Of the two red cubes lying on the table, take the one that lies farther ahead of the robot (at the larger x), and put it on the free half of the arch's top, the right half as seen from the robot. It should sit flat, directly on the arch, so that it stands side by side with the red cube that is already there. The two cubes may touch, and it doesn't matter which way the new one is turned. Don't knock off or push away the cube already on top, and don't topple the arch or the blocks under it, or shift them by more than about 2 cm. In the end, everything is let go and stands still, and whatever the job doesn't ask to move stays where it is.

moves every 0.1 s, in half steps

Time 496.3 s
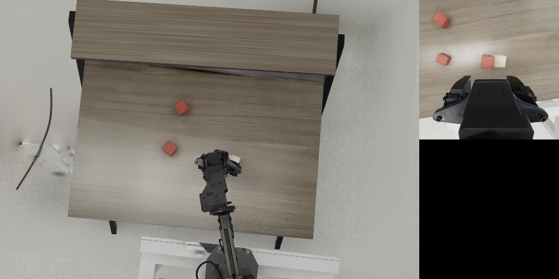C582 R505782277507599516403503522051

R490504519498508502500
R483510535497518503500
R474520549495522503500
R465530555492522502500
R465530553492520502500
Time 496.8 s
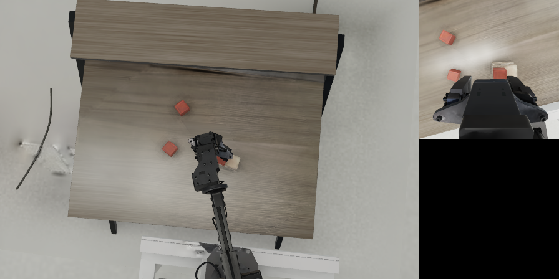C582 R502784286507599514407501537051

R465532553493518504500
R465534555493522504500
R468536550491522504500
R468540548491520504500
R467540553493522504500
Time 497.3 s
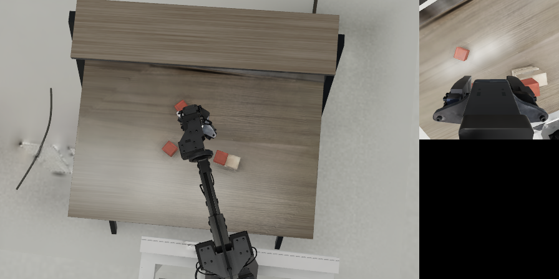C582 R493792301505600509417499555051

R468542550493522504500
R469548546493520504500
R471552545493522504500
R473552543490522502500
R478554531490520502500
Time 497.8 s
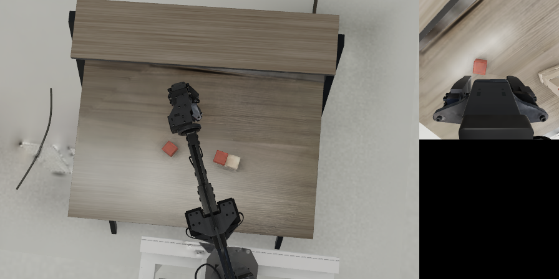C582 R485802314502600504429499570051

R484554520493518504500
R489546513495516503500
R492536512496514501500
R495522507498508500500
R498520502498504500500
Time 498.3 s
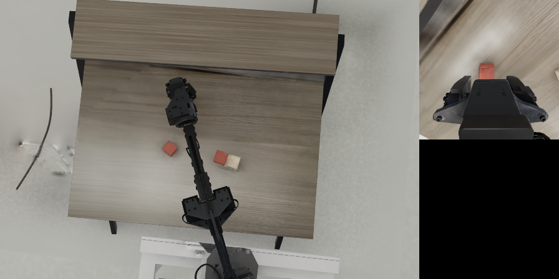C582 R483810316501600500437501577051

R500518498498504500500
R500520498
R500520498498504500500
R502522498
R501522496496504501500
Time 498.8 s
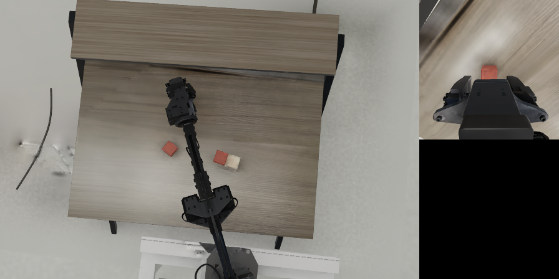C582 R483813317500600501438499579051

R503520495
R503514495
R501510496
R501508496
R503508495
R503508495
